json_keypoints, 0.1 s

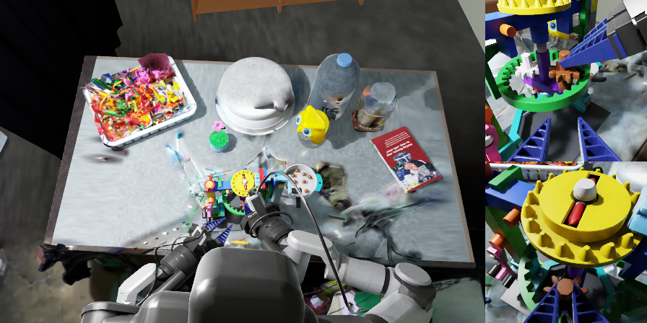R 395 -29 208, 68 47 -56, 58 -82 1, 14. L 333 30 184, 73 -64 -23, -66 -75 0, 29. Camera 39 -12 1326, 40 0 -91, 5 -100 2
{"right": {"points": [313.4, -86.4, 274.7, 385.2, -15.5, 207.5, 404.9, -43.4, 207.8]}, "left": {"points": [244.8, 107.3, 210.9, 316.8, 12.0, 183.8, 348.9, 48.8, 183.9]}}

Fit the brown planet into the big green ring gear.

{"right": {"points": [312.9, -85.8, 272.8, 388.7, -20.6, 205.6, 400.2, -36.9, 205.8]}, "left": {"points": [244.9, 107.4, 210.8, 316.3, 11.6, 183.6, 349.3, 49.2, 183.7]}}
